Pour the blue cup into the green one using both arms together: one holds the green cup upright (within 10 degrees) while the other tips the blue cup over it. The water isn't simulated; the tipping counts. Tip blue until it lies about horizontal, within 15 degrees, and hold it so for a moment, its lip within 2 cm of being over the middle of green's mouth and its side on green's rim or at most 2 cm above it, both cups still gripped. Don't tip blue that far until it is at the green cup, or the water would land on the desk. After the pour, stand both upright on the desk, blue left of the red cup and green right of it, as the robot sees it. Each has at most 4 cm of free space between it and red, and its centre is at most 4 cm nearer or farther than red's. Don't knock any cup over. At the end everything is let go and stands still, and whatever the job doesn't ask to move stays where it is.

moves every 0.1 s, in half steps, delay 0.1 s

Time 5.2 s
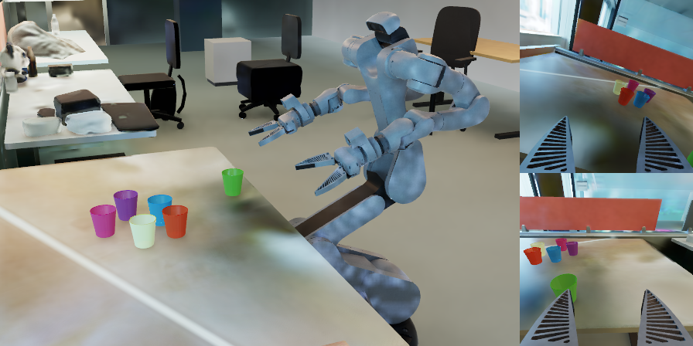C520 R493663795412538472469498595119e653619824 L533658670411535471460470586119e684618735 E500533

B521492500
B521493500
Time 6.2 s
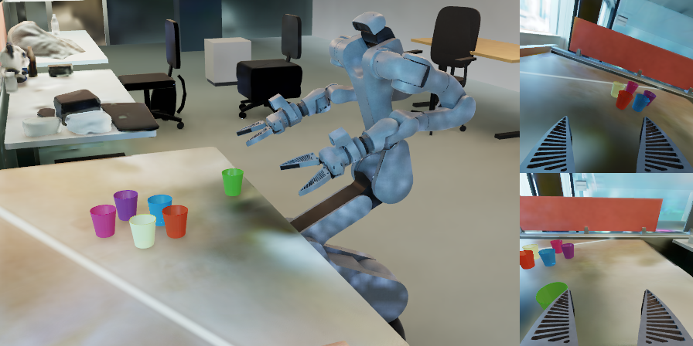C520 R482663795412538472469498595119e642619823 L523658670411535471460470586119e674618735 E500533

hold
hold
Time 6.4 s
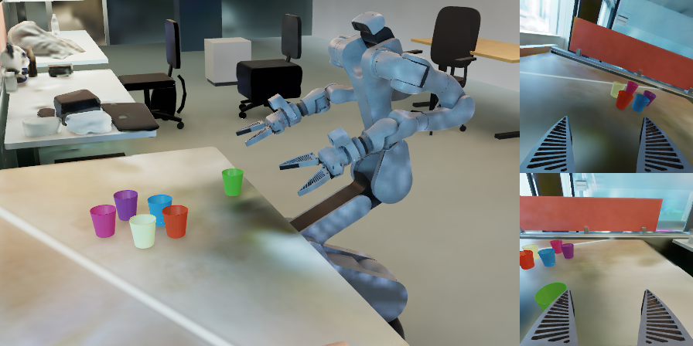C520 R482663795412538472469498595119e642619823 L522658670411535471460470586119e673618735 E500533

hold
R500502494500498500492 L469504504498510499480
R501504485501494498492 L441508507497520497480
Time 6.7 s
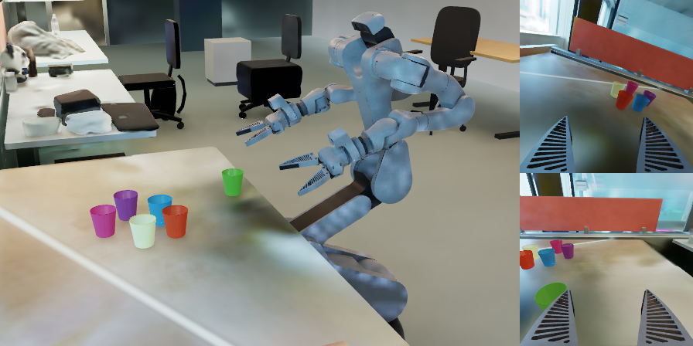C520 R482663795412538472469498595115e642619824 L521659670411536472461470587108e672622733 E500533

R501506484501494498500 L436504508496518499491e467586409
R499504483500494500500 L432498509496516501500e463578403
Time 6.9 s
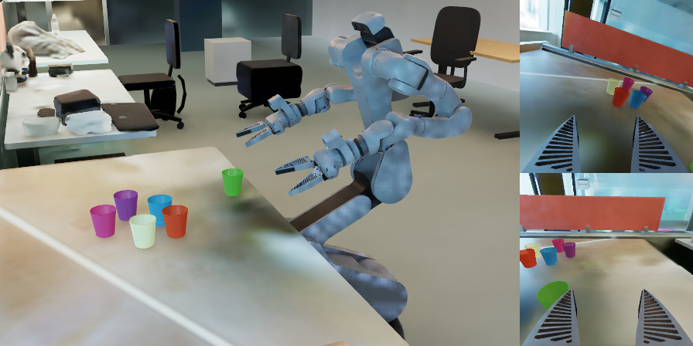C520 R482664794413539471467498594110e641619824 L516660670410536477466471589097e669628728 E500533

R501504479500492500500 L427506509494518498500
R500506475499492497500 L421506509494518498500
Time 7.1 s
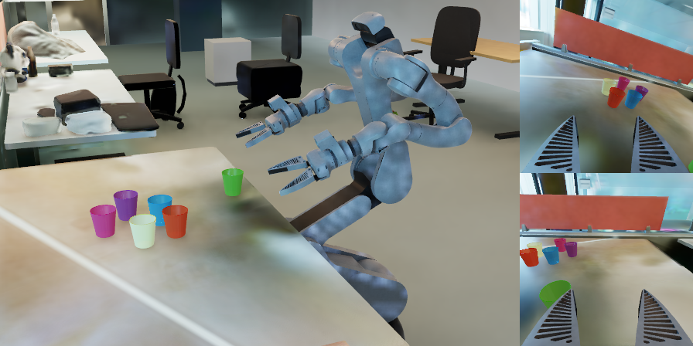C520 R482664792413539469465498594110e641620825 L510660672409537482471472591098e666635719 E500533

R499506483501494498500 L444500502496510499500
R500504481500492500500e489512521 L446500503494508498500
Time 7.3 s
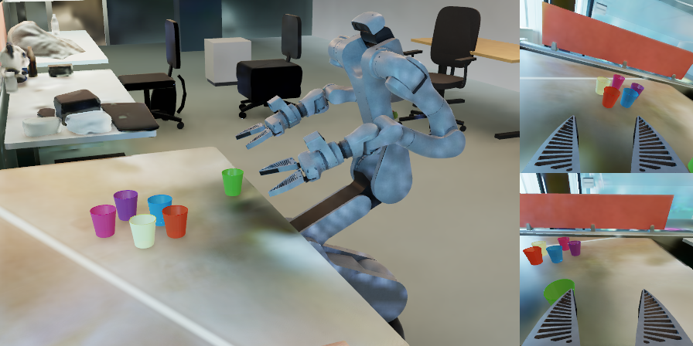C520 R482665790415540467463498593110e640621826 L502661673408537487476474594098e658643711 E500533

R499506477501490498500e487514525 L435506506492510497500e433546435
R501508473501490498500 L423508508492512497500
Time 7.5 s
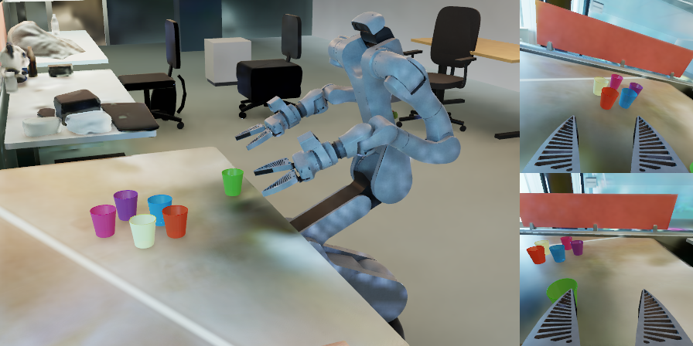C520 R482666788416541464460498592110e639623828 L496662674408538489478476595098e652647706 E500533

R501504479500494500500 L448502504494508498500
R501506477499492497500 L447502506494502498500
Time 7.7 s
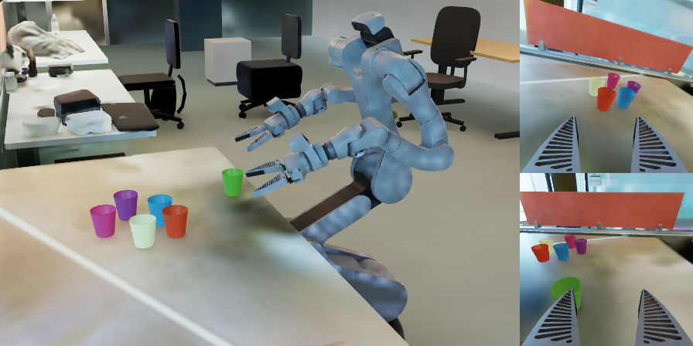C520 R483667786417541462458498591110e638624829 L491663674408538491481478596098e646651701 E500533

R501510471499490497500 L435508510493500496500
R500512468501488498500 L425510511491502495500
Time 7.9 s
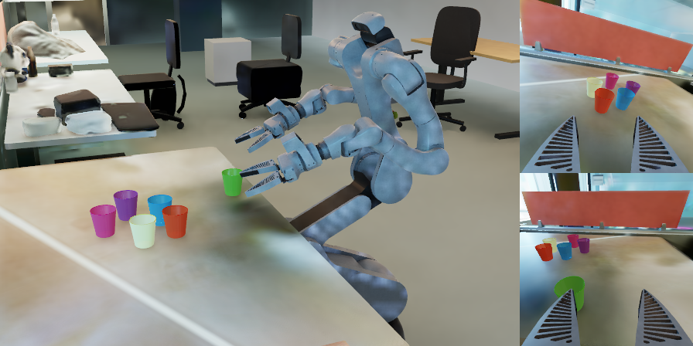C520 R483667784418542460455498589110e637625830 L485664676409540490481480596098e639654698 E500533

R499508477501492498500 L449502502494500498500
R500510475501492498500 L450504504494496498500
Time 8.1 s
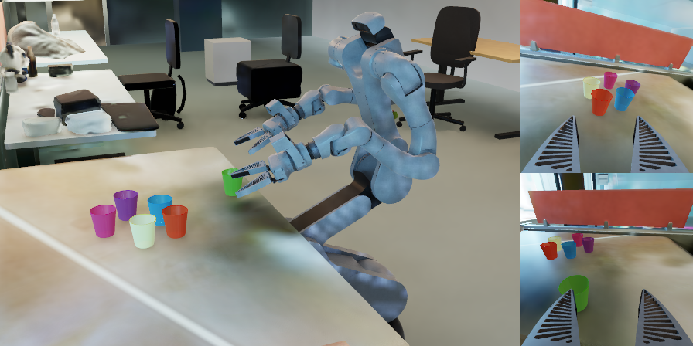C520 R483669782420542457452498588110e635627832 L479664677409540490482482597098e633656696 E500533

R502512469501488498500 L441514512491492495500e432518490
R504516463501486498500 L429514516491490495500e418518493
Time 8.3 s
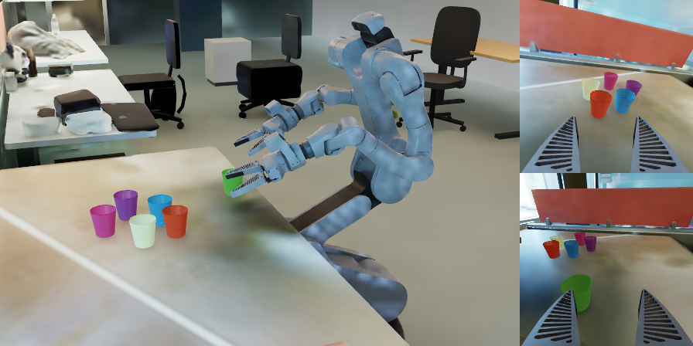C520 R483669780421543456450499587110e634628832 L475666678410541488480484597098e628657696 E500533

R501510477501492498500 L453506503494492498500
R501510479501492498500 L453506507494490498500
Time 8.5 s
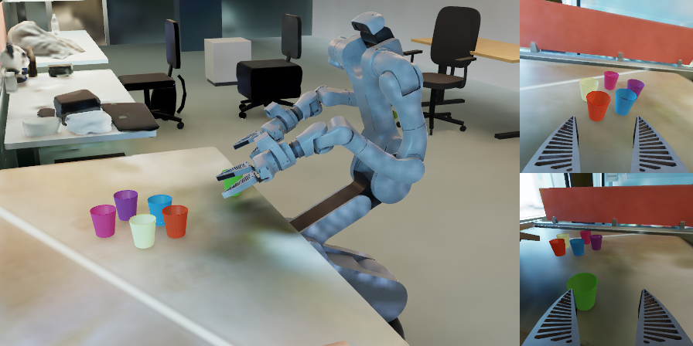C520 R483671777424544453447498585110e632630834 L468668680411543484476487596098e620659696 E500533

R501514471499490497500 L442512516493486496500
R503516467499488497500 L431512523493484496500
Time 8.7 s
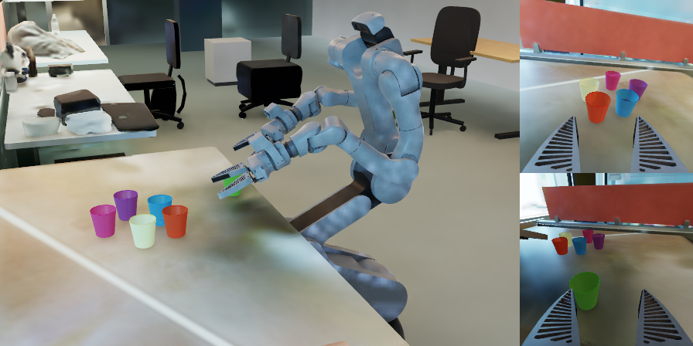C520 R484672775425544451445499583110e631631835 L465669682412544480473490596098e616660697 E500533

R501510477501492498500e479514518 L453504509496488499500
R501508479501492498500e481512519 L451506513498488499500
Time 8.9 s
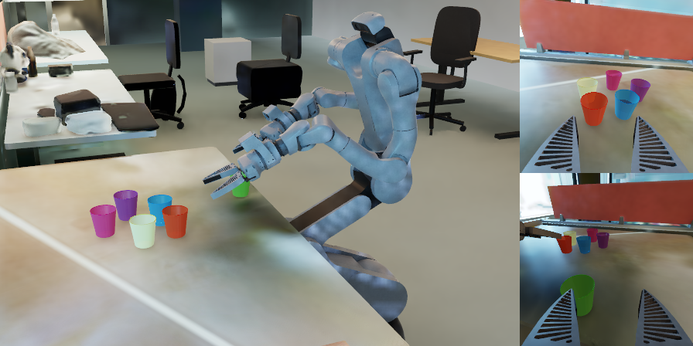C520 R484673773427545448442499581110e629633836 L459671684414544475468492594098e608661701 E500533

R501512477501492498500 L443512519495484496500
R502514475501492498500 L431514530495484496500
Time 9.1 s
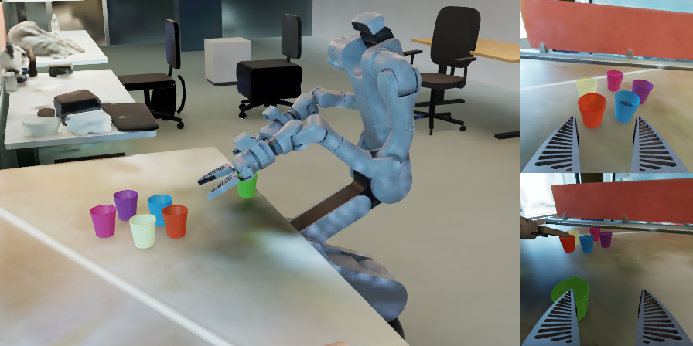C520 R484674770429545446440499580110e627634838 L453673686417545469462494592098e601661705 E500533

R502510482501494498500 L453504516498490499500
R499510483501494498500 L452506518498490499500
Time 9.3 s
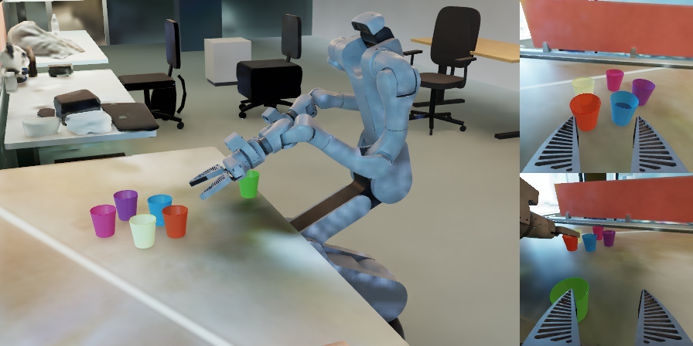C520 R484676769430546445438499578110e625635839 L447674689418546465459495591098e595660708 E500533

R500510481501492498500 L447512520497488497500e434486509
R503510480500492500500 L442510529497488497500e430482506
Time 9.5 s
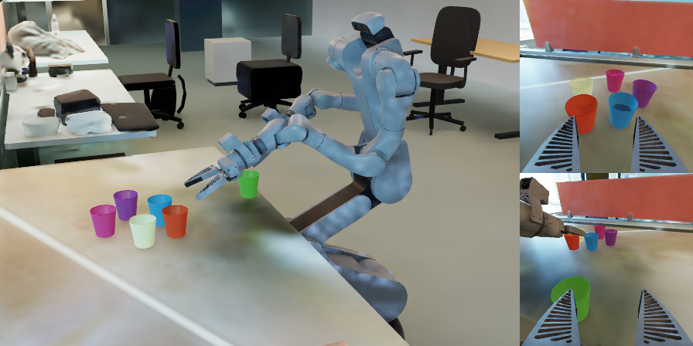C520 R484676768431546444437499577110e624636839 L444675690420546462456496590098e591659710 E500533

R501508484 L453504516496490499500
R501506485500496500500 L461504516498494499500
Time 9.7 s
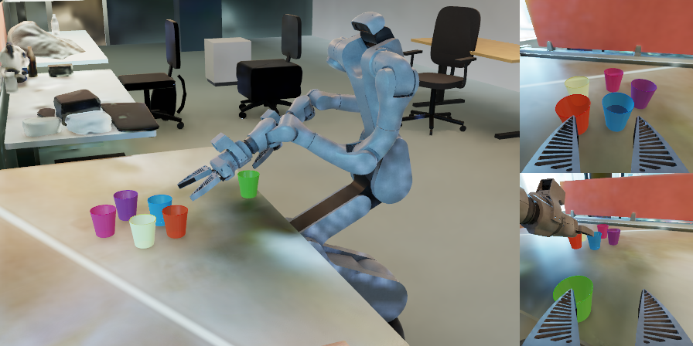C520 R485678765433546442435500576110e623637840 L438677693422547458451498587098e584657711 E500533

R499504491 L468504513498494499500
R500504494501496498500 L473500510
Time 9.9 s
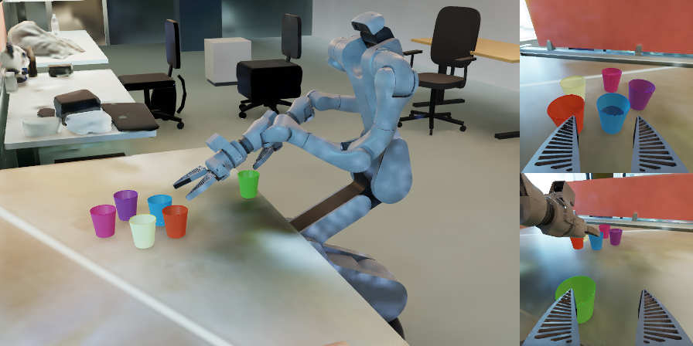C520 R485678764433546442434500575110e622638840 L435678694423547456450499586098e580656712 E500533

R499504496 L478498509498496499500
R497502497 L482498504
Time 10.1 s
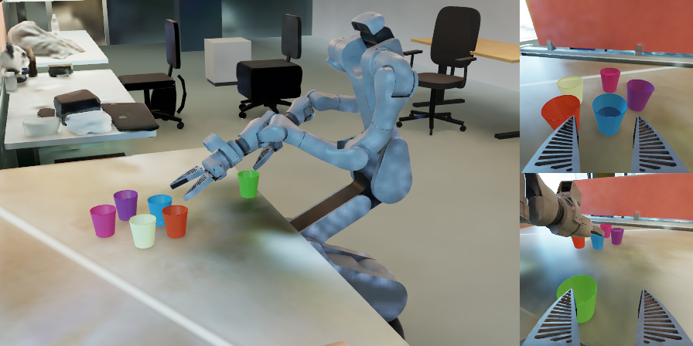C520 R485678764434547441433500575110e622638840 L434679695424547455449499586098e578655713 E500533

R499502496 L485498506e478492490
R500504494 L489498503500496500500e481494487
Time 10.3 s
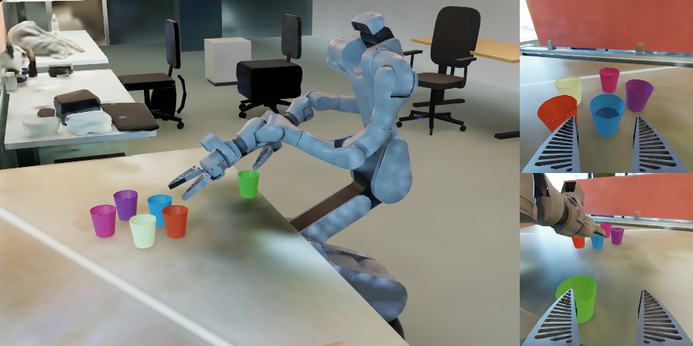C520 R485678764434547441433500575110e621638840 L432679696424547455448499586098e576654713 E500533

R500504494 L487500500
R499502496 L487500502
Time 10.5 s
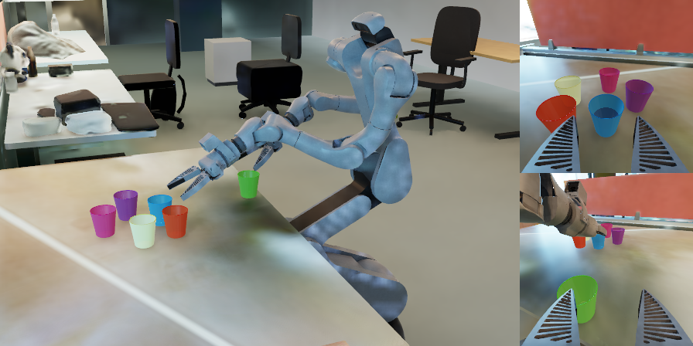C520 R485678764434547441433500574110e621638840 L432679696425547454447499585098e575654712 E500533

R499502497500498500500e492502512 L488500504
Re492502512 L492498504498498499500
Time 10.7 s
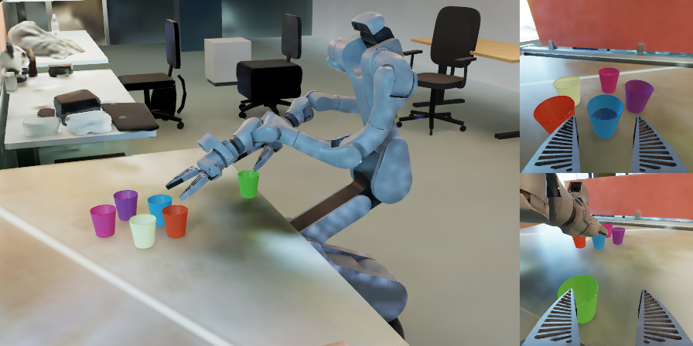C520 R485679763435547441433501574110e621638840 L430679697425547453447499585098e574653712 E500533

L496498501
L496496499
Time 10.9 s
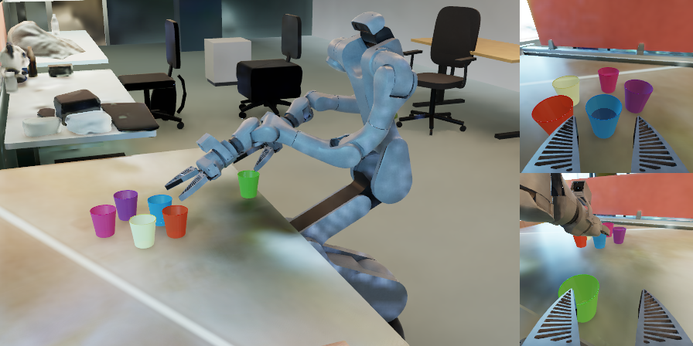C520 R485679763435547440432500574110e620638841 L430680697426547453447500585098e573653712 E500533

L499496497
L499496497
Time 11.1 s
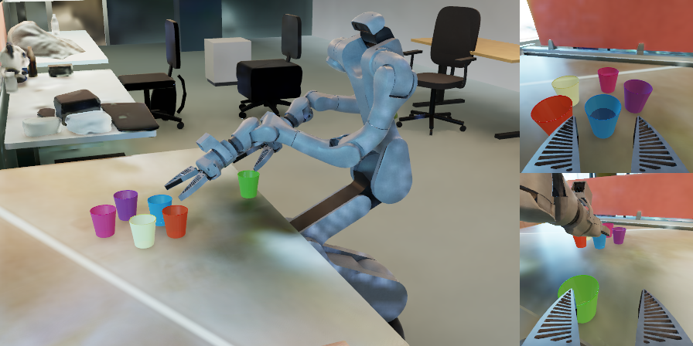C520 R485679763435547440432500574110e620639841 L430679697426547453446500584098e572653713 E500533

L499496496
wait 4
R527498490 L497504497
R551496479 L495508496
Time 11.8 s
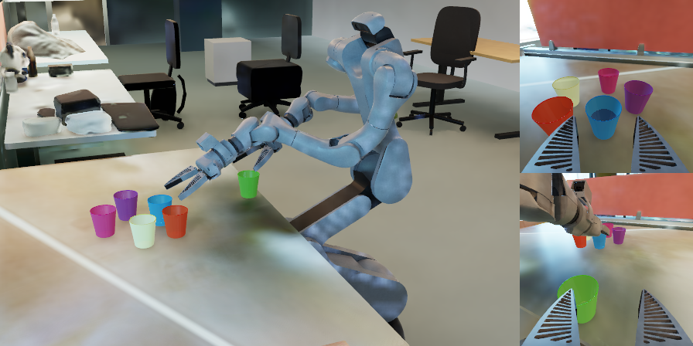C520 R486678762435546440433500574110e622637842 L430679697426547452446500584098e572652712 E500533

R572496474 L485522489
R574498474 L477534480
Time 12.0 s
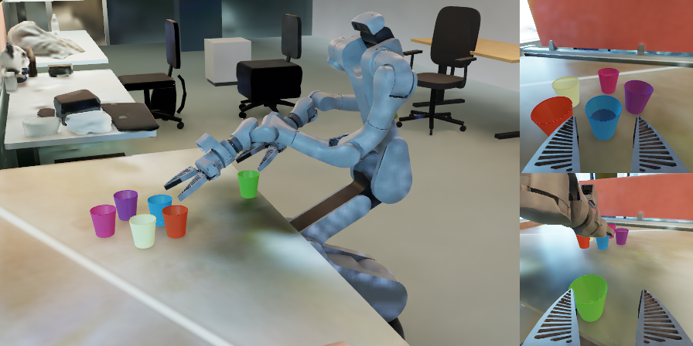C520 R491678760435546440433500574110e625634842 L429680696426547452446500584098e572652712 E500533

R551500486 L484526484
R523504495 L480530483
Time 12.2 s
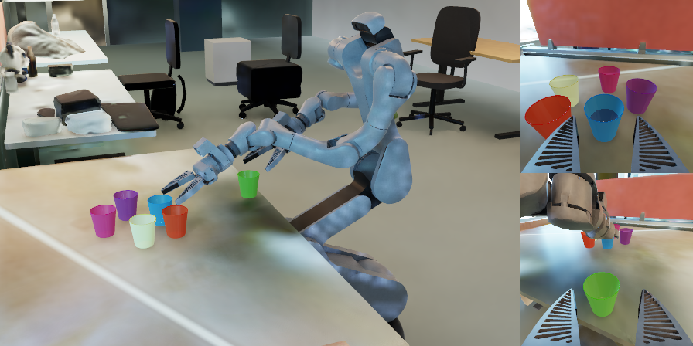C520 R497677758435546440433501574110e630628843 L427683695426547452446501584098e571652711 E500533

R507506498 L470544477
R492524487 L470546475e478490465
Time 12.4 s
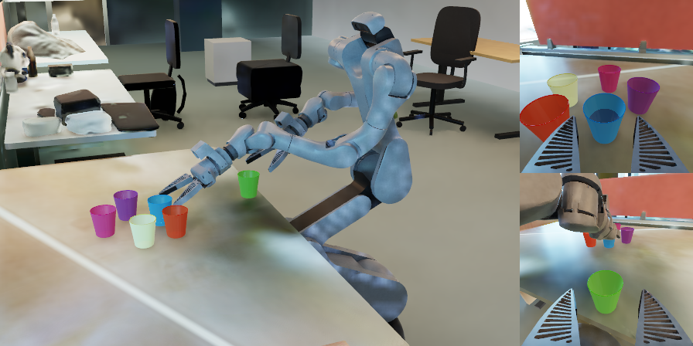C520 R498678757435547440433501574110e631627843 L425686693426547452446501584098e569651709 E500533

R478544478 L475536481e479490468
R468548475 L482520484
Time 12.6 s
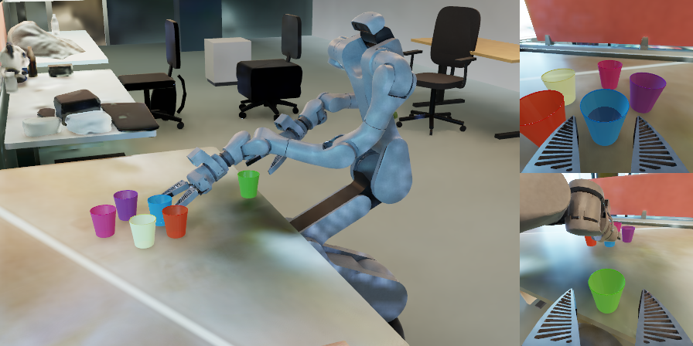C520 R498681756435547440432501574110e629629843 L422691691426547452446500584098e567650707 E500533

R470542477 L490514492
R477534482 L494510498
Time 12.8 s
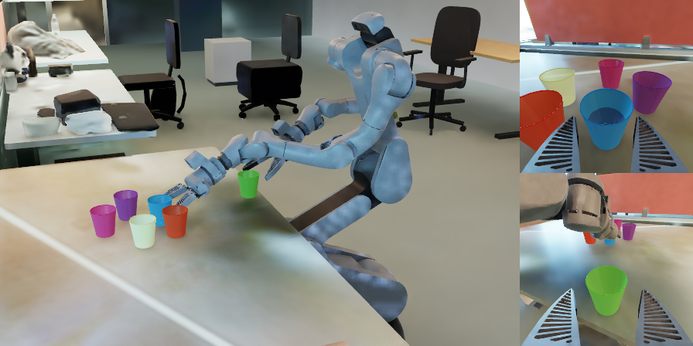C520 R495685753435547440432501574110e626633841 L421692689426547452446501584098e566649705 E500533

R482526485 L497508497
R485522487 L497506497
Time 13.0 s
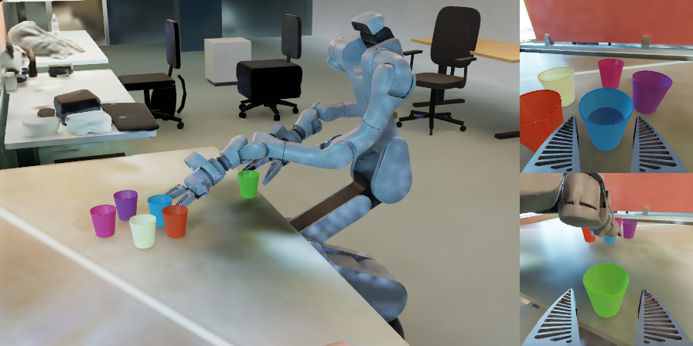C520 R493689752435547440432501574110e624636840 L420693689426547452446501584098e565649705 E500533

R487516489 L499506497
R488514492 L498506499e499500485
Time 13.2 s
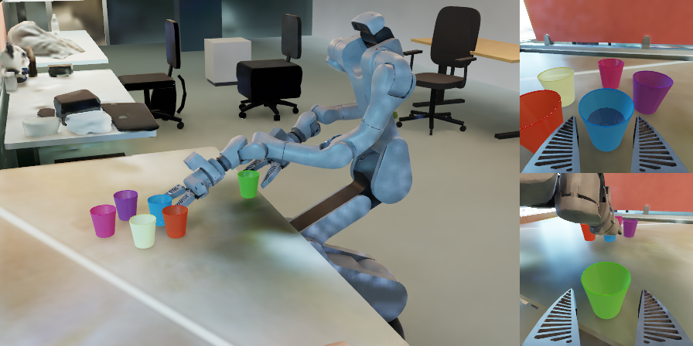C520 R491691750435547440432501574110e622638839 L420693689426547452446501584098e565649704 E500533

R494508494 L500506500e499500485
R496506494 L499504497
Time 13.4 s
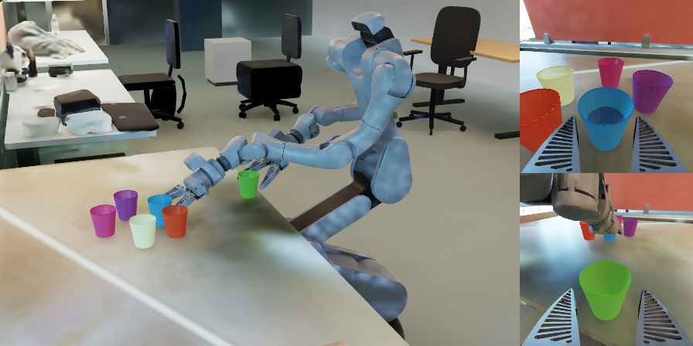C520 R491692750435547440432501574110e621639839 L420693689426547452446500584098e565649704 E500533

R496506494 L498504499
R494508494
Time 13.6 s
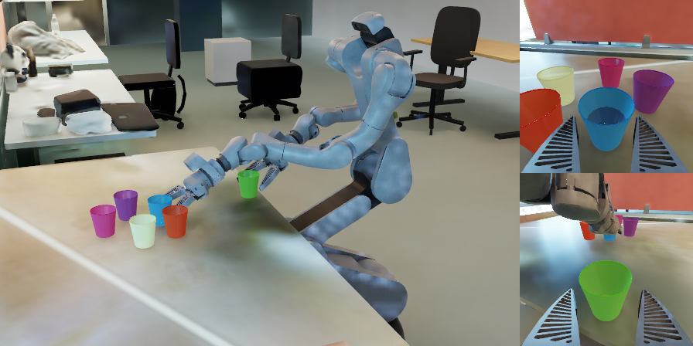C520 R490693749435547440432501574110e621639838 L420694689426547452446501584098e565649703 E500533

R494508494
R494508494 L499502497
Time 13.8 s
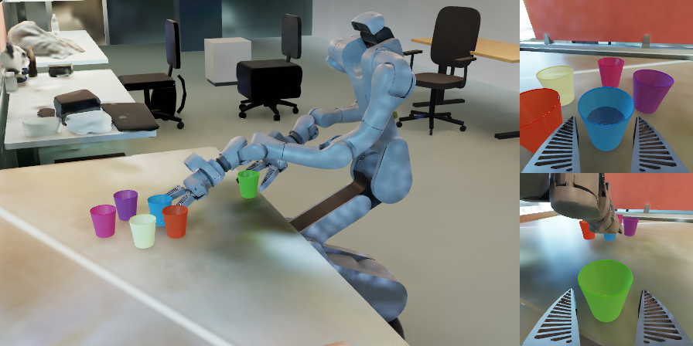C520 R489694749435547440432501574110e620640838 L420693689426547452446501584098e564649703 E500533

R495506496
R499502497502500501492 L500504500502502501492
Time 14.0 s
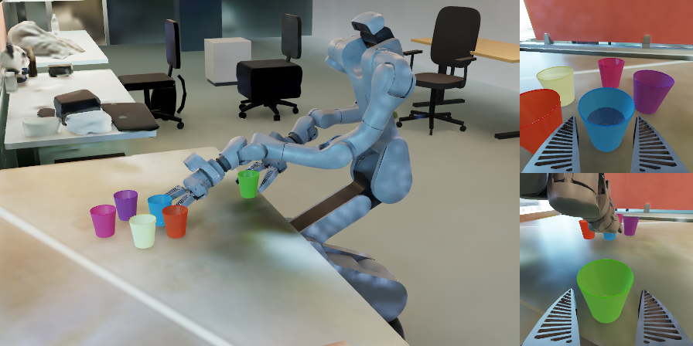C520 R489694748435547440432501574110e620641838 L420694689426547452446501584098e564649703 E500533

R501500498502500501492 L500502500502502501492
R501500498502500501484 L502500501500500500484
